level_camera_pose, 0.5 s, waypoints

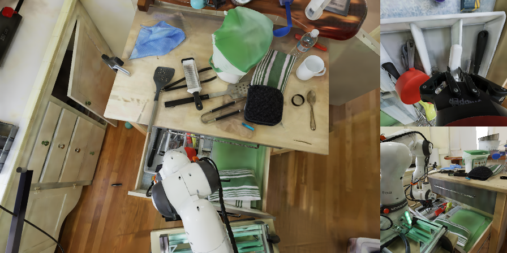R -136 1279 124, -16 97 18, -93 -21 29, 27. Camera 914, 0 97 24, 100 0 0
R466820281484597518407479529027

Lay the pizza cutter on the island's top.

R466810279484597517407479530000
